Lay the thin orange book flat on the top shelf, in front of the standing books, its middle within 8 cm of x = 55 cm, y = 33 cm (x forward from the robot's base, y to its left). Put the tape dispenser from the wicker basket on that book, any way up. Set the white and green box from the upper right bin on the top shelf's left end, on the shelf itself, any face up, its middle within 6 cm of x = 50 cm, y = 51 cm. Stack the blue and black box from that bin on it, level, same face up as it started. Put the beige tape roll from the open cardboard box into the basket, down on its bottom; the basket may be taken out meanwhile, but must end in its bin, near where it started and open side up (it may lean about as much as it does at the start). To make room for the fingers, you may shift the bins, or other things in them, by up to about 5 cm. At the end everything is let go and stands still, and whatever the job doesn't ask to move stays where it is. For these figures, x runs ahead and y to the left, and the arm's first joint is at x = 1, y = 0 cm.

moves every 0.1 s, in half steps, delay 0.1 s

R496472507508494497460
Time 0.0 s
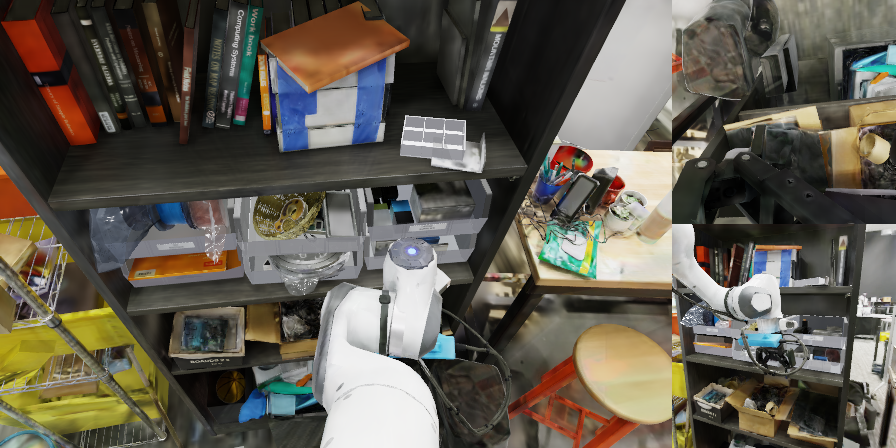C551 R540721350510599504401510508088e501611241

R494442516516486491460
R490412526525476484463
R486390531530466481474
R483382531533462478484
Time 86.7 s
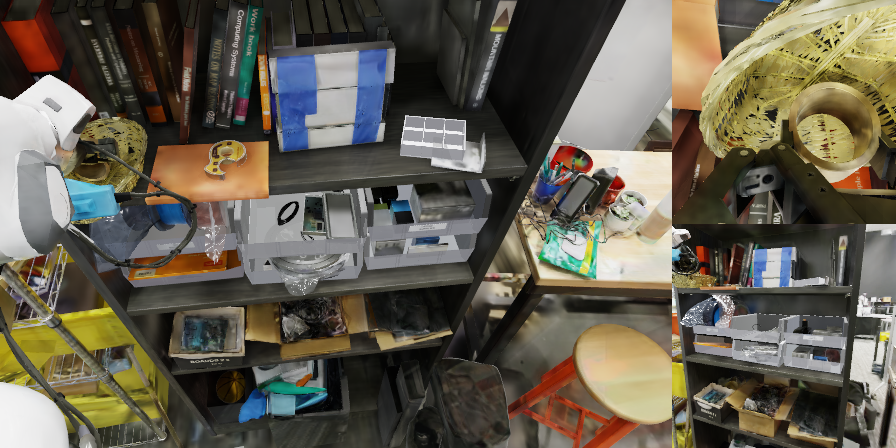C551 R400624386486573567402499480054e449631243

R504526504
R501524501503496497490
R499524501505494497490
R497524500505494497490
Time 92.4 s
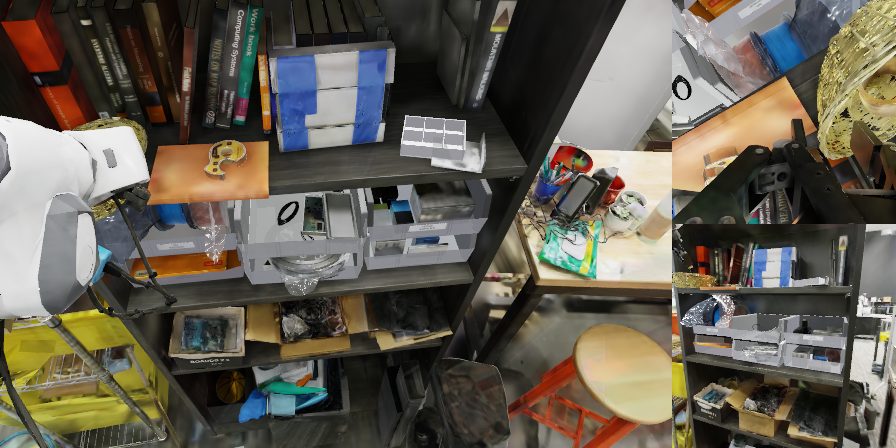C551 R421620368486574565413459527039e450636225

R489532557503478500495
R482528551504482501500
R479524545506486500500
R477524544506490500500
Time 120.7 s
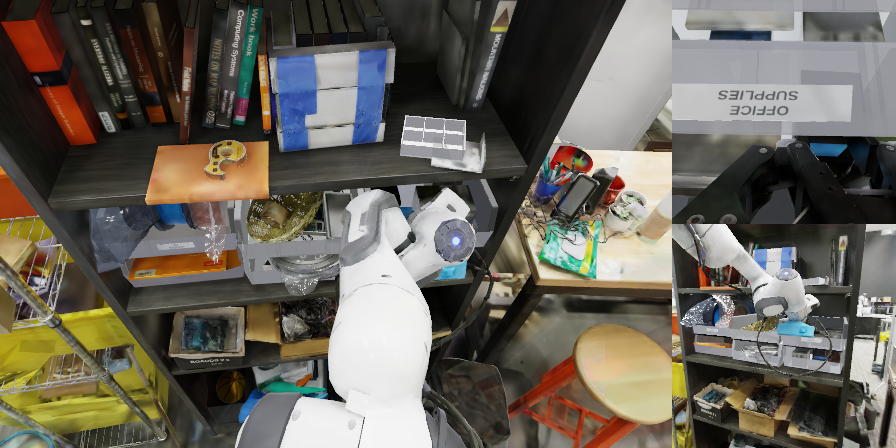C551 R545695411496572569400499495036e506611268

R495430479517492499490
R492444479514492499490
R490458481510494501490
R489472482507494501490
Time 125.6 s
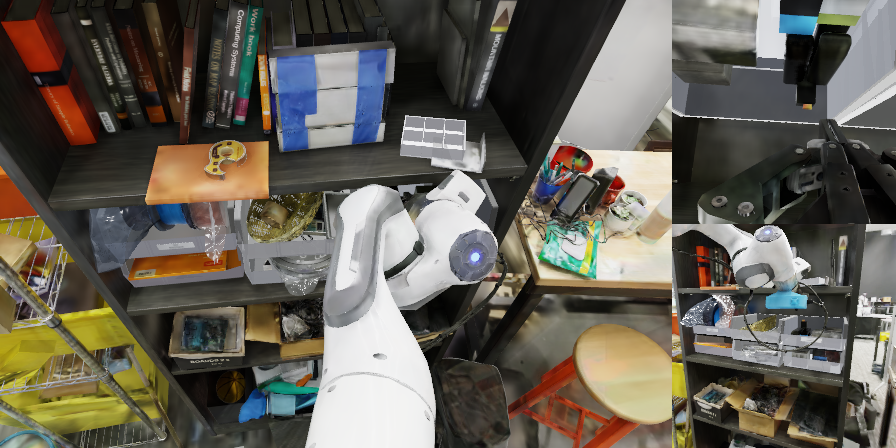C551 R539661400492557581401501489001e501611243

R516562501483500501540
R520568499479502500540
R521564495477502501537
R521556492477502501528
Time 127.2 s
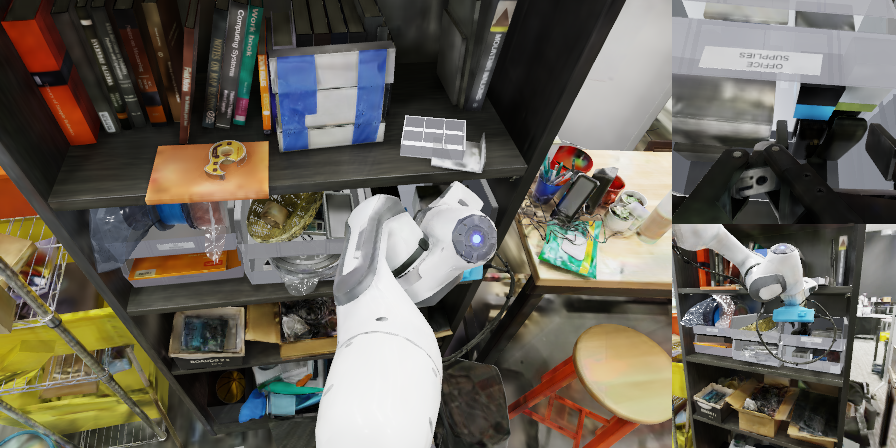C551 R544682400493574567401502488060e502610252

R502502494495502503500
R501502493495502503500
R501502493495502503500
R501500496
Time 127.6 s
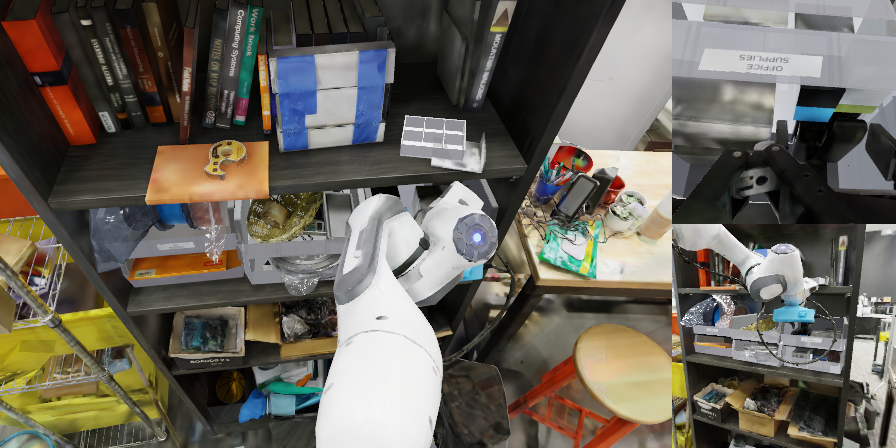C551 R544682399493574566401501488060e502610253

R500500497
hold
hold
hold
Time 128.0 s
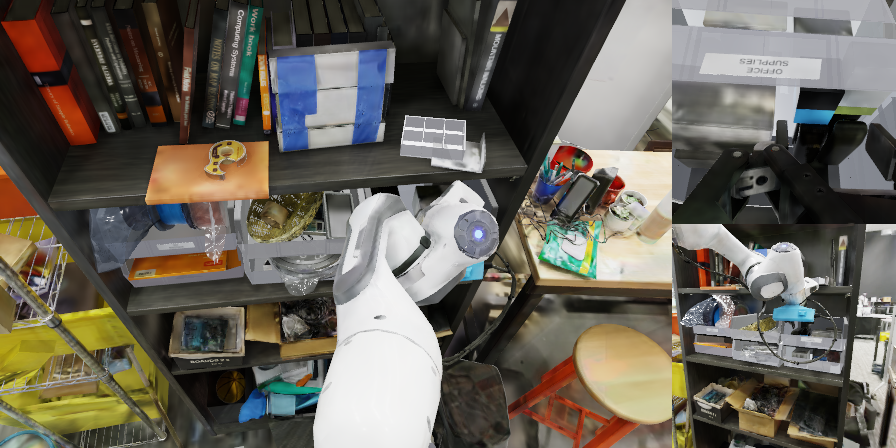C551 R544682399493575565401500489060e502610253

hold
R498528511501500501493
R494554524503498503493
R496552526506498502495
R495550541513500501500
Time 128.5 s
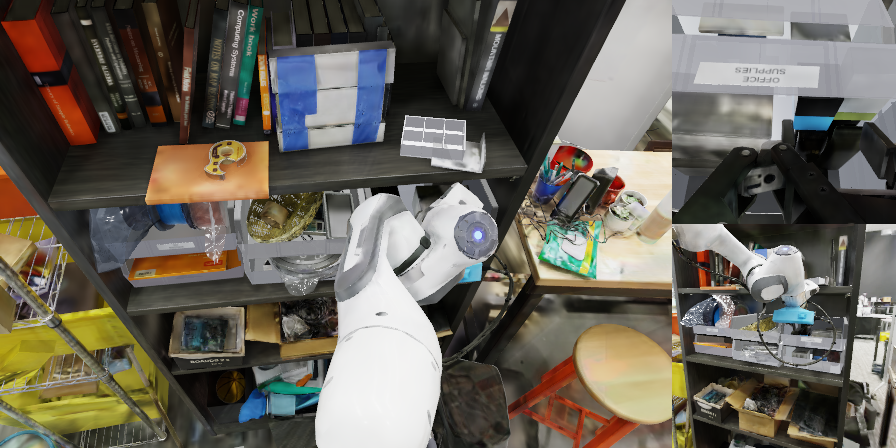C551 R544684399492576565401499489053e502610254

R497542554520500499500
R496530558522502496500
R500524557521502495500
R504520552517502493500
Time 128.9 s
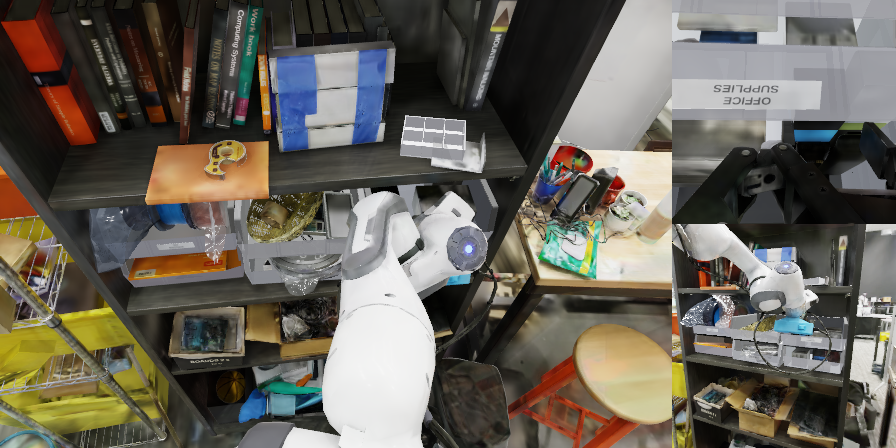C551 R542692406490571570401496490053e504611262

R506518548514502494500
R507520541508502494500
R506522535501502493500
R507522525495502490500
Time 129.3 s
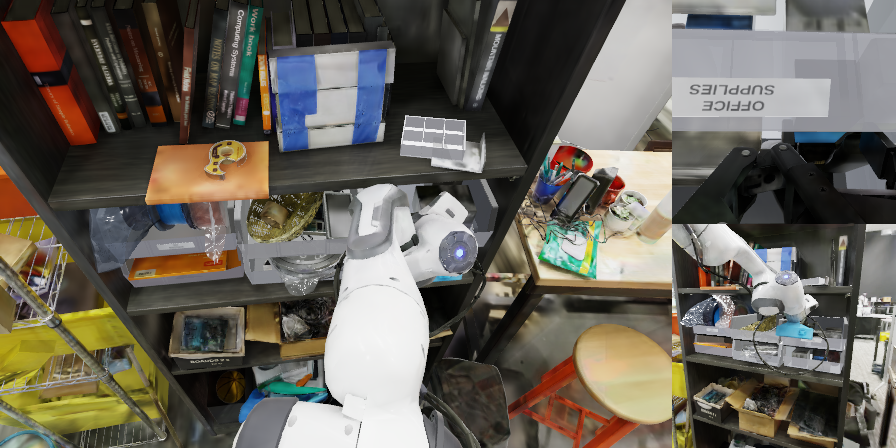C551 R541694412490568573401496490053e505611268

R507520517490502491500
R508514509493504493500
R506510505497504495500
R506508502498502496460
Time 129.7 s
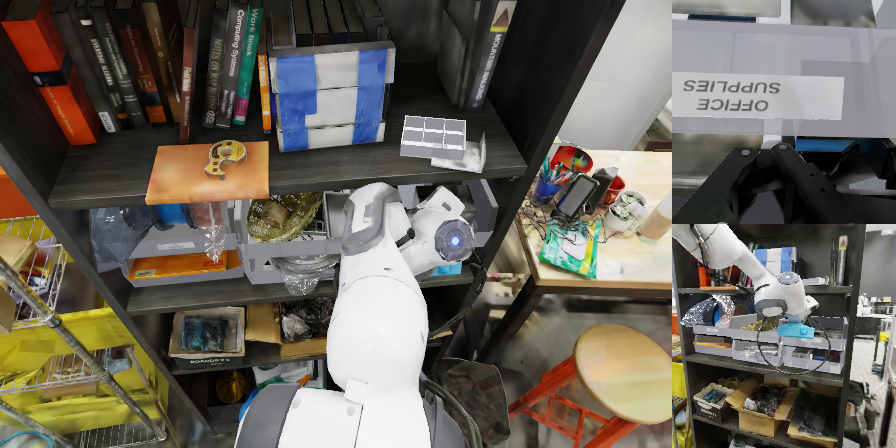C551 R541696414491571570401498489053e506612271

R506508502500502494460
R506508502501502496460
R506512500500502497460
R504512498500502497464
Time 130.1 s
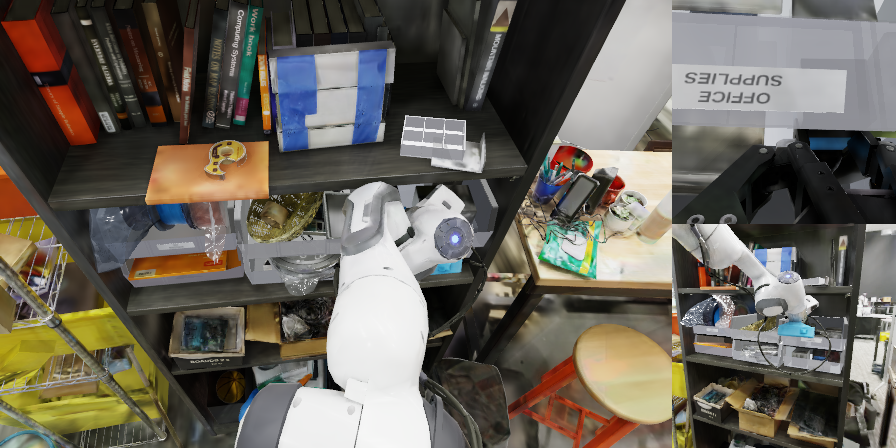C551 R541696415492571570401499489036e506612271

R504512498500502497464
R504512498500502497464
R504512498
R503512497
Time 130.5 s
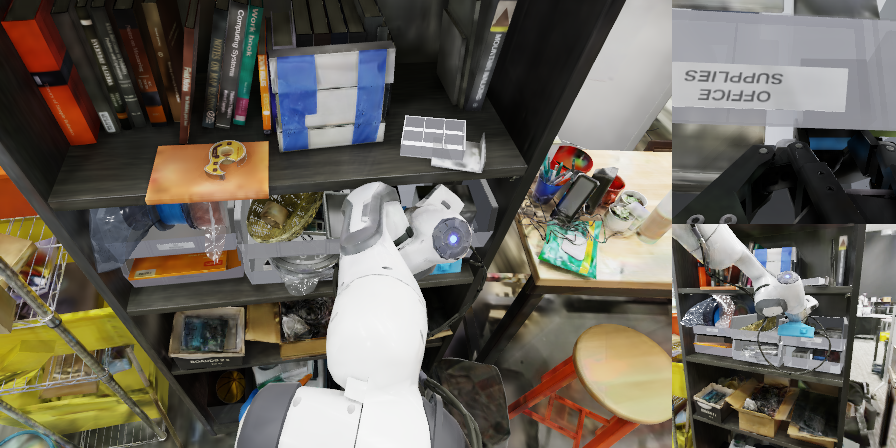C551 R541696415493571571401500490036e506612271

R503512497
R503512497
R505496488504500498490
R505480480511500499490
R506464478517500499490
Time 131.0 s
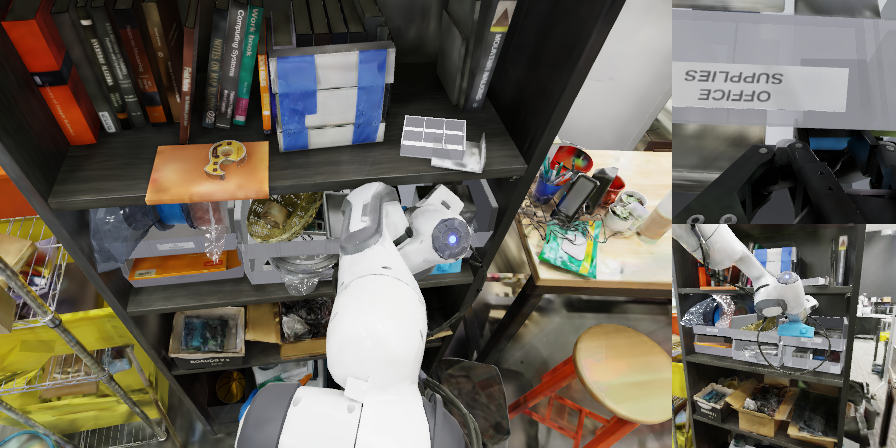C551 R542696415493570571400499491036e506612271

R506448476521498500490
R499438480523496499490
R492430485524496500490
R488440487518496500490
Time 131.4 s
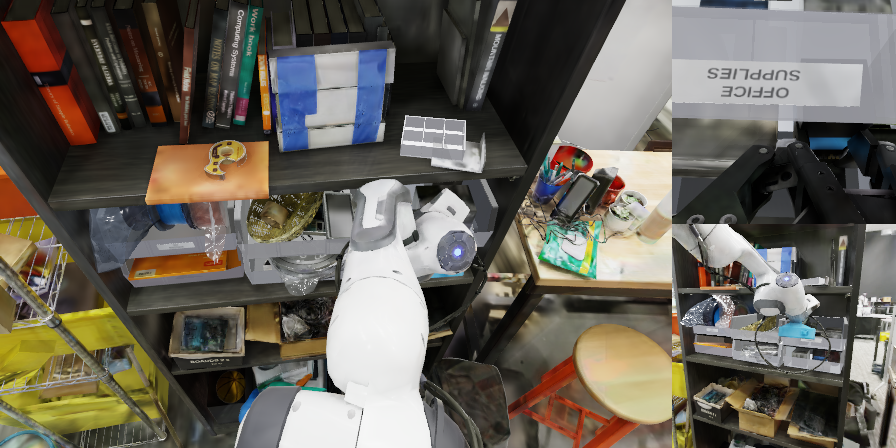C551 R544693415493564576400499492036e506612270

R488454487513496498490
R488466487510496498490
R488472487507496498490
R491474486507496498490
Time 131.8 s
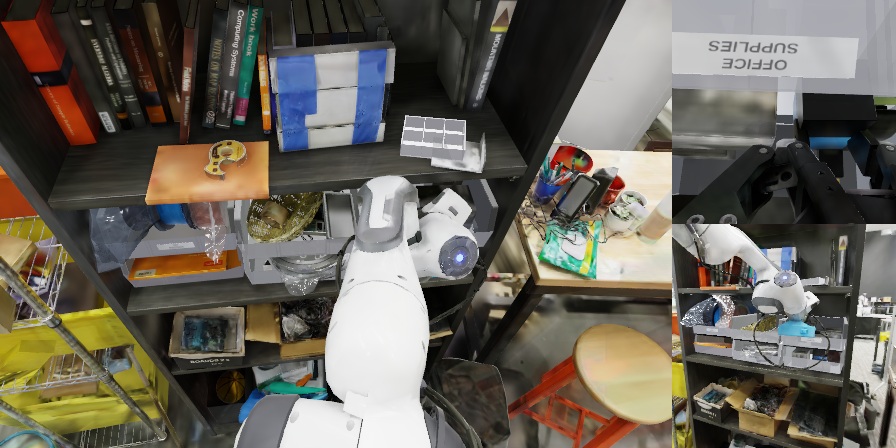C551 R543689415493561579400499491036e506611268

R491474486507496498490
R491476486506496500490
R492482488
R495492490
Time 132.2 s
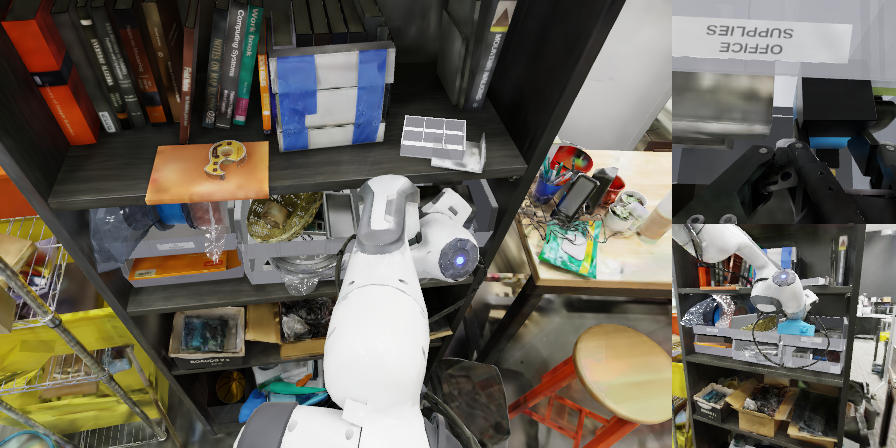C551 R543687414492559580400500490036e506611266

R497500495
R499504499
R499506501
R499504504
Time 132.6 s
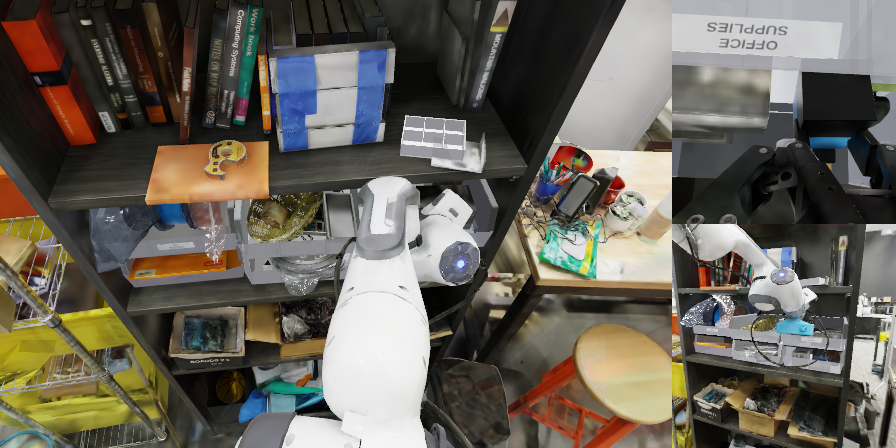C551 R542686412492559581401500490036e505611264

R500502506
R500502506
R503500505
R503500505
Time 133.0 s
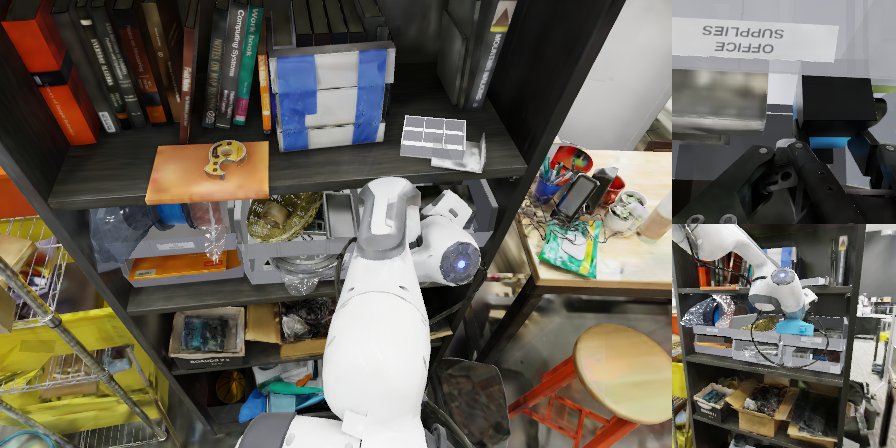C551 R542686412491559580401500489036e505611264

R503500505
R503500505
R503500505
R503500505
R503500505
R503500505
R503500505
R503500503
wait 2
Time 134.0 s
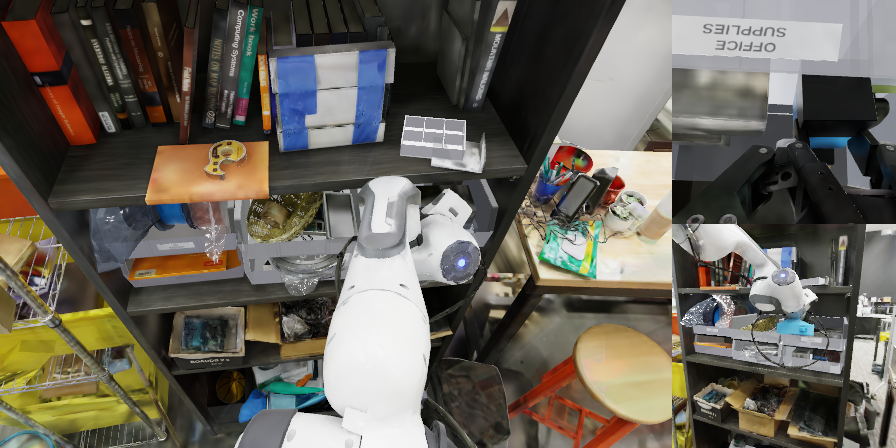C551 R542686413491559580401500489036e505611265

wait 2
R496454478504500501490
R492410455507498501490
R481376425509496502490
R467360396507496504490
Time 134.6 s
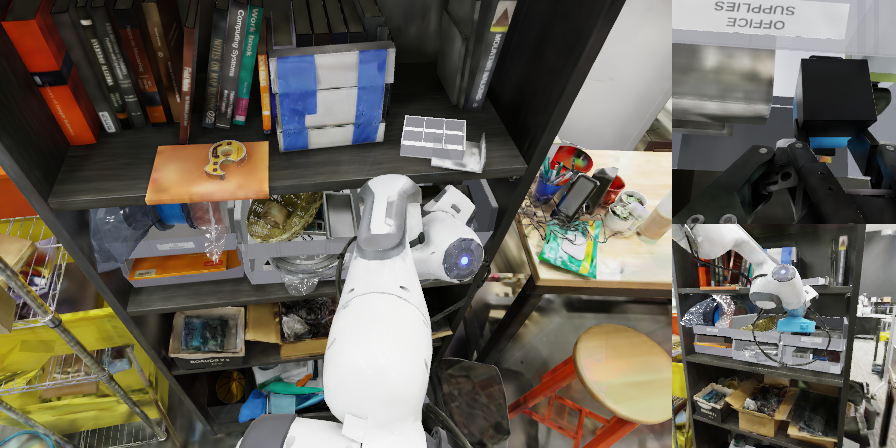C551 R543681413491558581401501489036e505611261

R463402403504498504490
R448420387502498504490
R436432376497496503490
R423432367493496502490
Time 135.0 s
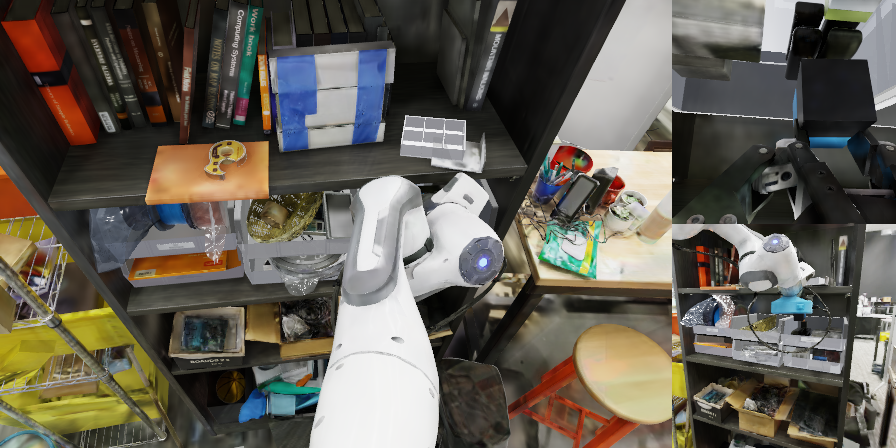C551 R540662402489554584401502486036e501611245

R413424361493498502490
R431448388
R423452397494502500490
R415454403493502499490
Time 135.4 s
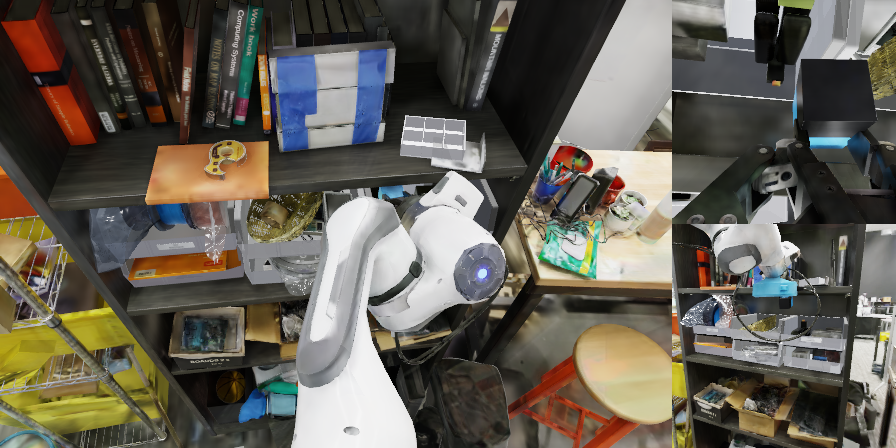C551 R529649388485555582402502482036e493615228

R399440418490502499490
R384416429491502498490
R375404445493502499490
R376404462490504499490
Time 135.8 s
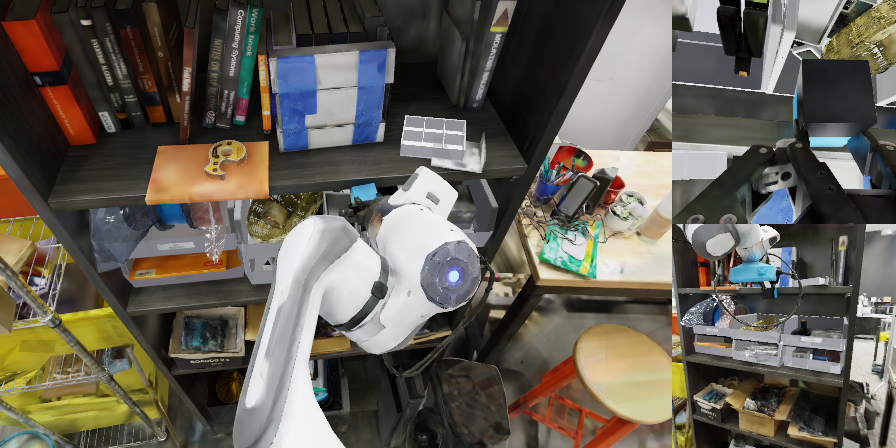C551 R514639378483558580402502478036e486621217

R379410483489504501490
R382416500489504501490e478500513
R397432513490506502490e486490525
R409446521492506503490
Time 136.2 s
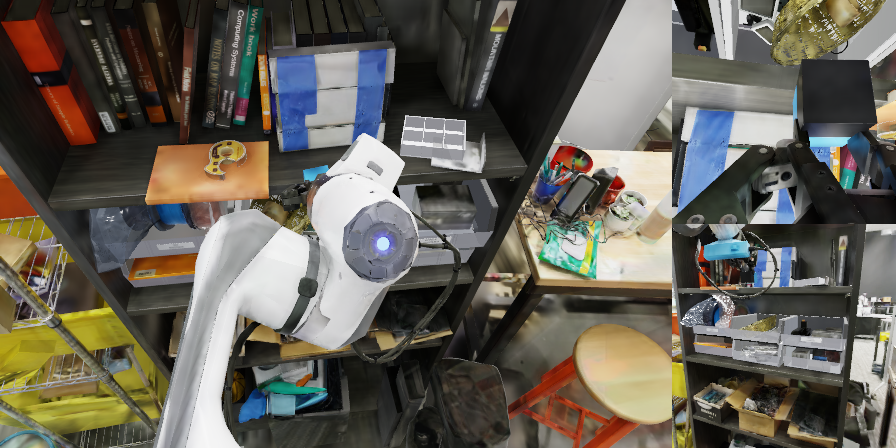C551 R496626374482560578403502476036e480625213

R418456526490504505490
R443470525492504503490
R444474527492506503490
R437476529492506503490
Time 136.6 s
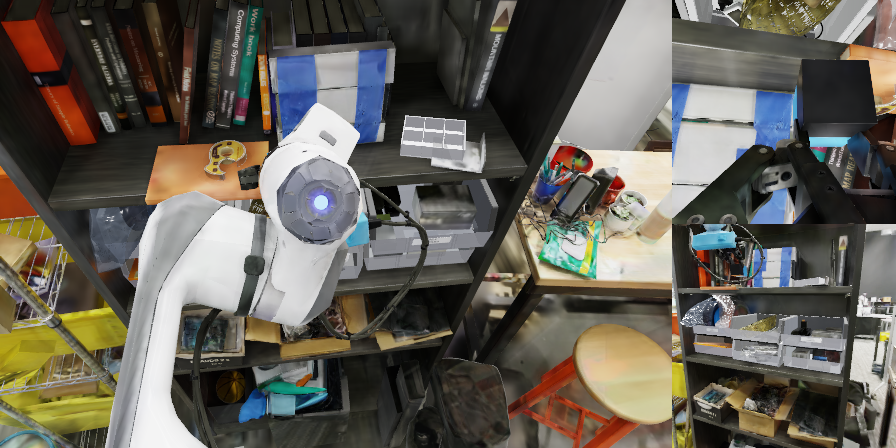C551 R481617376481562576403501475036e480623217

R424476531492506503490
R436480526493506502490
R435482528493506502490
R431484530493506502490
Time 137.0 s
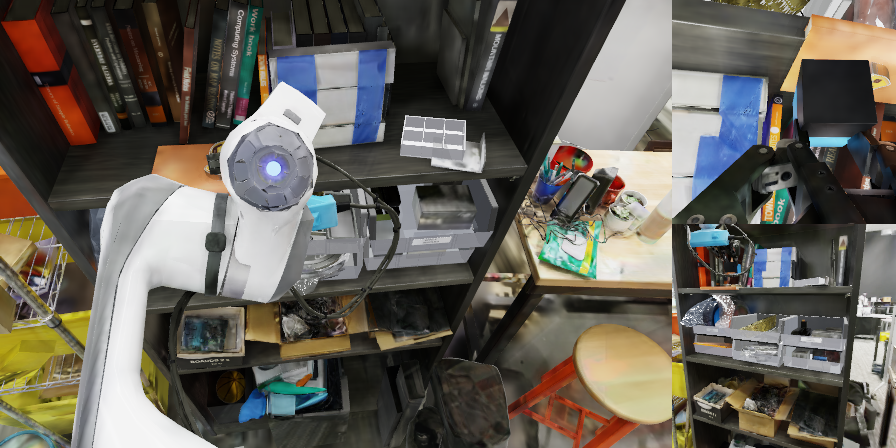C551 R471615379480563575403500474036e479621220

R420484533493506502490
R435488528496506502490
R431492530495506503490
R430494531495506503490
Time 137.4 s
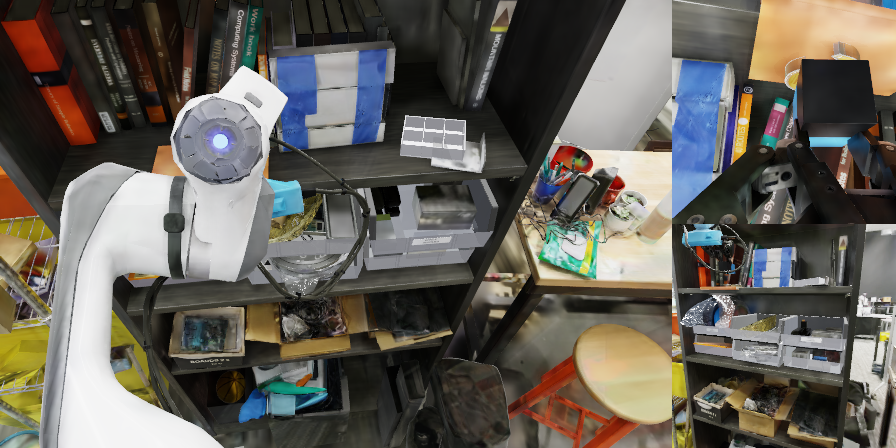C551 R458613382479565573404499473036e477620225

R418494534495506503490
R432494531496506502490
R433502534494506500490e498486544
R430510537494506500490e498486547
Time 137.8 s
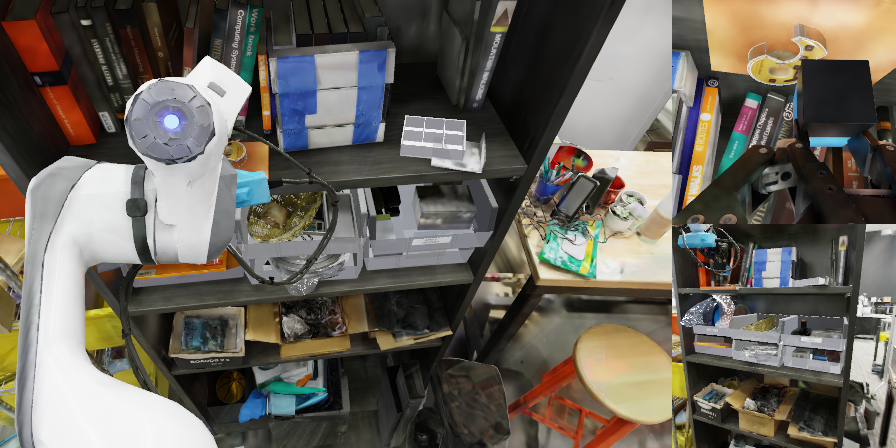C551 R447613386478566572404498473036e476618230

R419516540495506503490
R431514535497506503490
R438522536499508501490
R450526536499508501490
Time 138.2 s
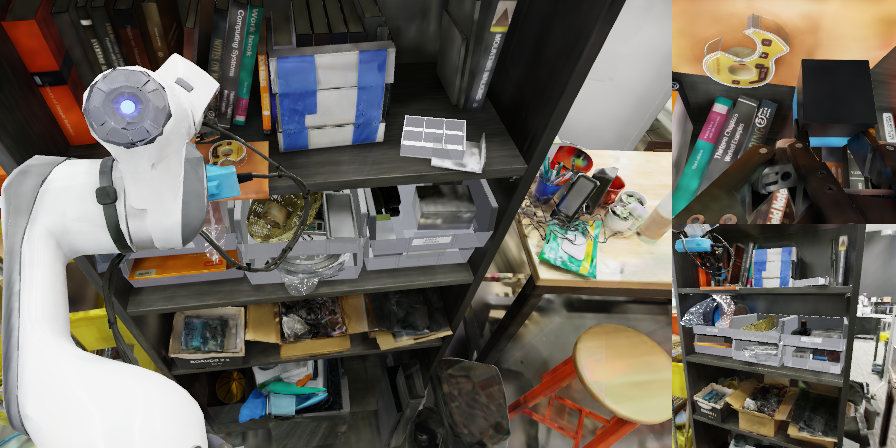C551 R437616389478569569404497472036e476617236

R452530535499508501490
R461524529500508500490
R470522527501508501490
R479520524503508500490
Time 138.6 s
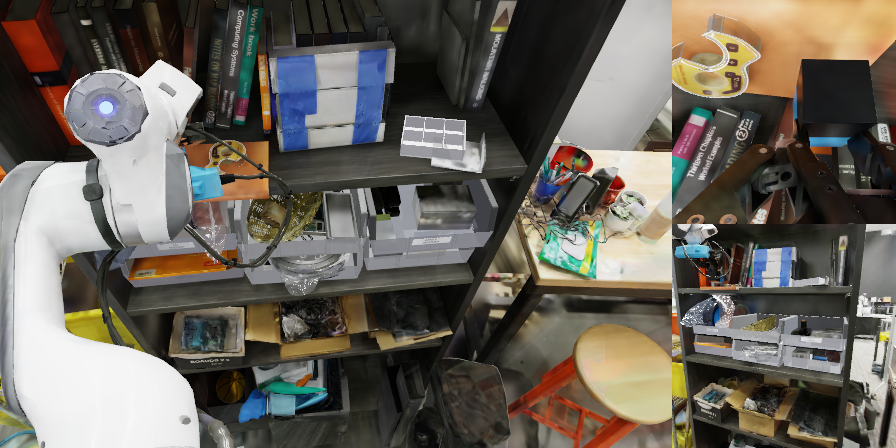C551 R430621392479570568404497473036e475616240

R484518521503506500490
R487518518503506500490
R488518516504506501490
R490516515504508501490
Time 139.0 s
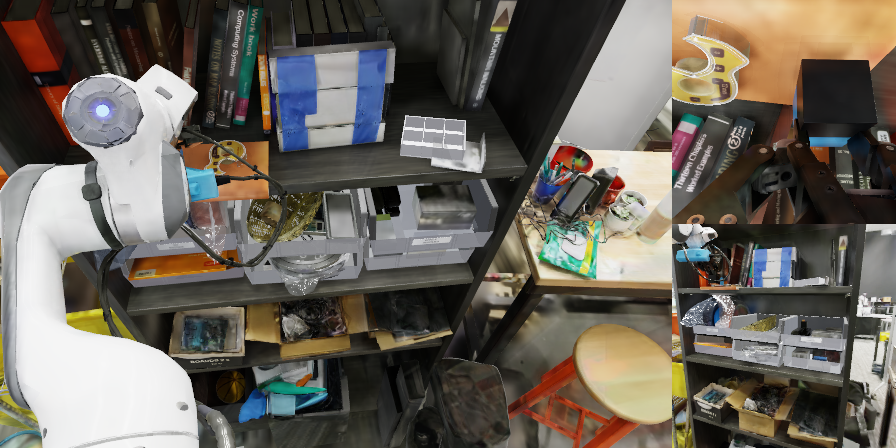C551 R429624394479571567404498473036e475616241

R488518513504508501490
R487520512507508501490
R491518510507508501490
R493516507506508500522
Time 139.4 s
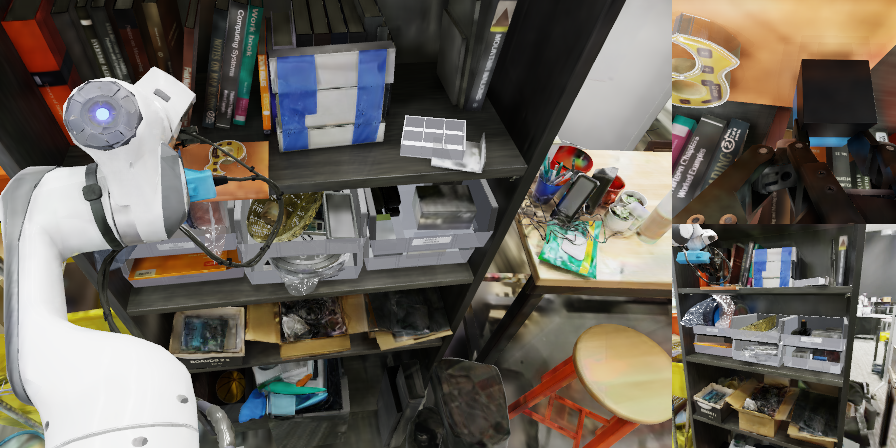C551 R427625395479570568404497472036e475616242

R498512506506508500522
R499508504506508500522
R500508506506508500515
R499510504503508500505
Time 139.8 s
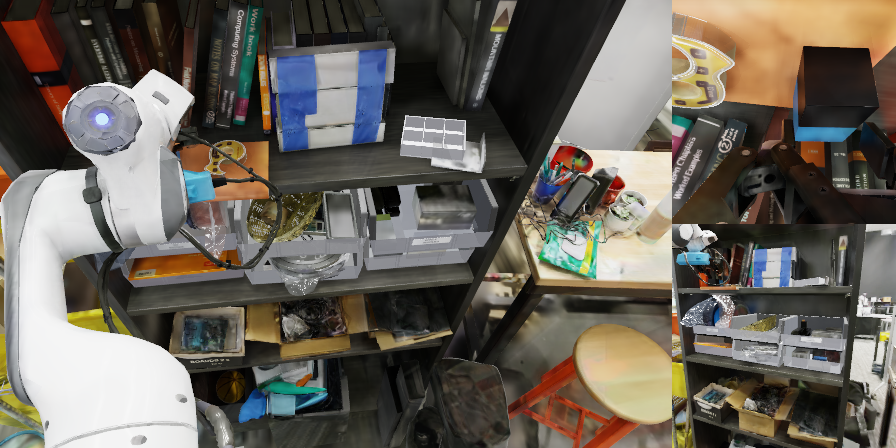C551 R426626396479569569404497473055e475616242

R500510503503506500500
R501508501
R504504498
R504500498
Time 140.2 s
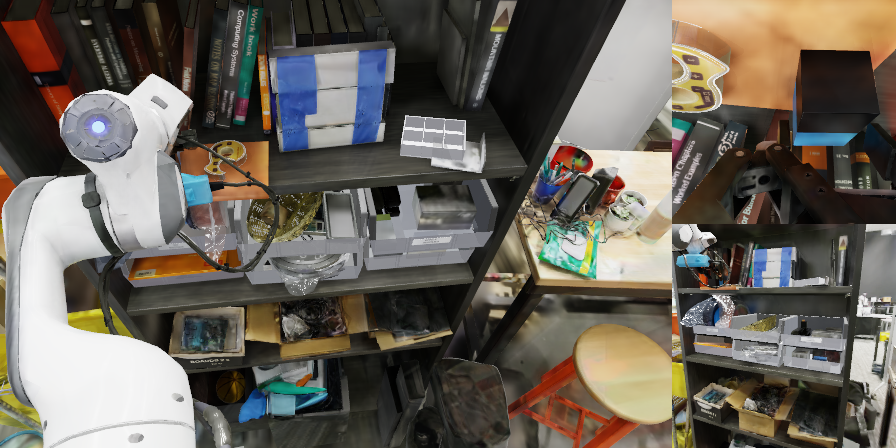C551 R426627397480569570403497475058e474616242

R503498497
hold
hold
hold
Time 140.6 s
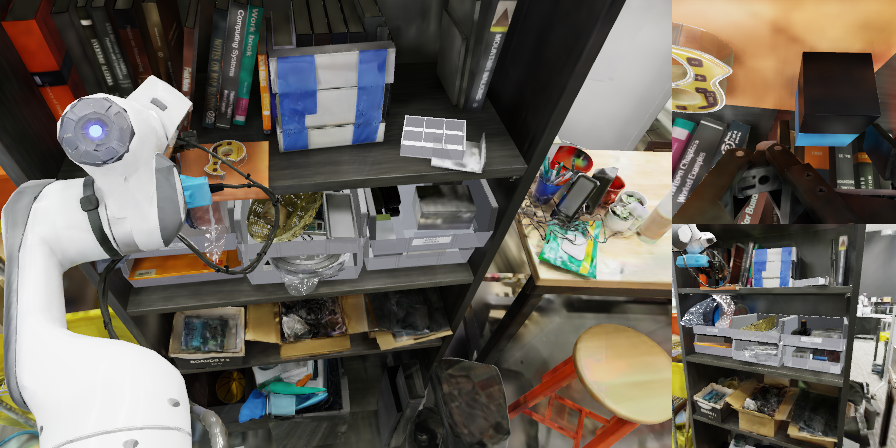C551 R426627396481568571403498476058e473617241

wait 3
R499474483501500499507
R501450466503500497507
R525456450500502497485
R547472438493502499479
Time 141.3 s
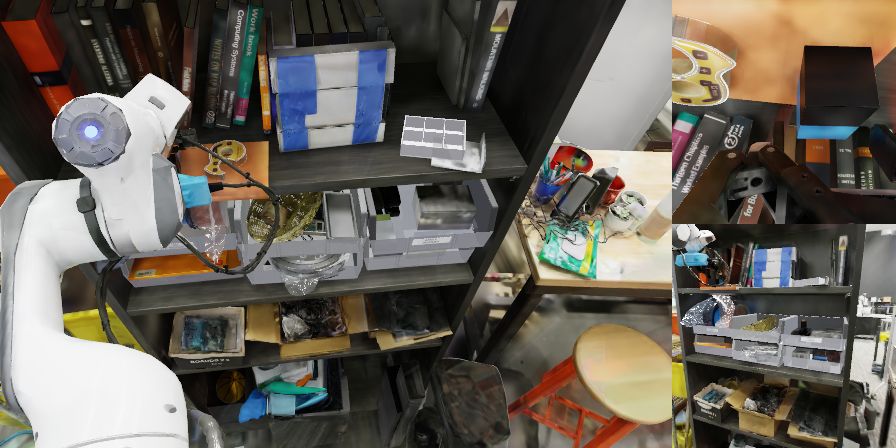C551 R427625395482567572403499476063e473617240

R549490442490500499482
R558514447490498502493
R565532451490494502500
R574542450489492503500
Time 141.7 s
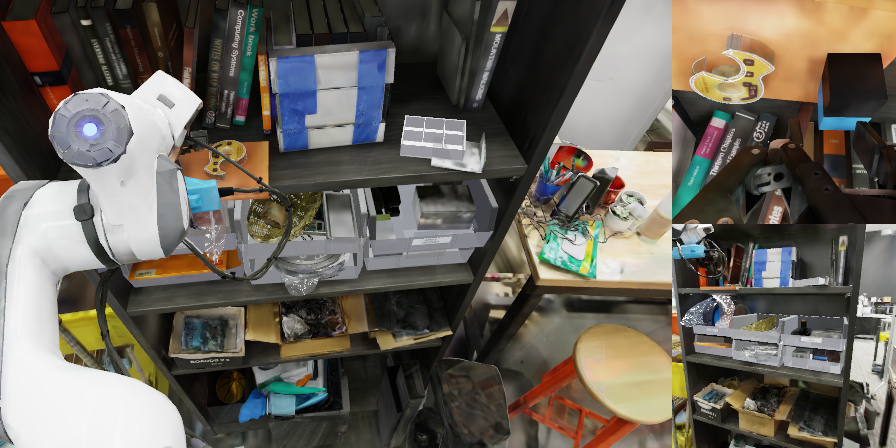C551 R435621389485569571402499480043e473618234

R561538455490492502500
R561536455492490503500
R561536453492490503500
R569538449492488503500
